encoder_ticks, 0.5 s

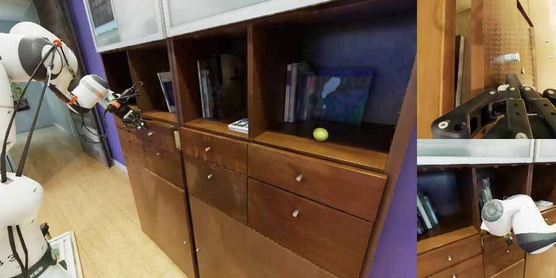R joints 37 17 18 -104 -52 107 -12, 499 388 -49, 52 -43 -73, -84 -12 -53, 1. Camera 177 -605 252, 55 75 -36, 79 -61 -7
2465,2236,2254,863,1458,3262,1914,1

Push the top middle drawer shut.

2458,2265,2245,903,1437,3281,1896,0
